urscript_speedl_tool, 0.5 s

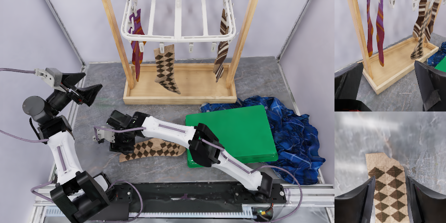R -237 902 364, -54 84 -7, -13 0 99, 49. L -302 585 487, 62 -13 77, 78 -2 -63, 84. Camera 960, -4 86 51, 100 5 0

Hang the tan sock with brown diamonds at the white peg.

speedl(in_tool([0.002, 0.000, 0.007, 0.00, 0.00, -0.01]), a=5) # right
rq_move(109) # right
speedl(in_tool([0.000, 0.000, 0.000, 0.00, 0.00, 0.00]), a=5) # left
rq_move(0) # left
